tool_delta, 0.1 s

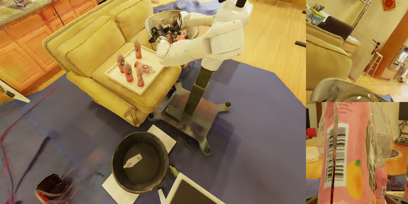R 107 683 1017, -51 6 -86, -86 1 51, 46. L 18 511 883, -15 3 99, 83 -54 15, 29. Camera 1127, -2 85 52, 100 2 0

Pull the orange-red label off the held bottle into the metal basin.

R487501488500499501481 L526501483500500500490
